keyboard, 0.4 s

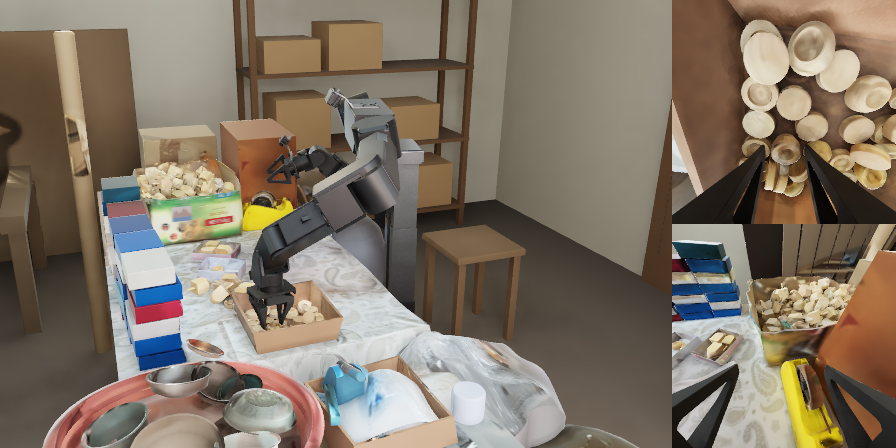R -216 620 2173, -93 37 -8, -10 -3 99, 99. L -154 780 1453, -1 100 0, 86 1 50, 43. Base. Camera 816, 0 34 94, 100 0 0

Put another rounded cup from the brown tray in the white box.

L> d1 f7 w1
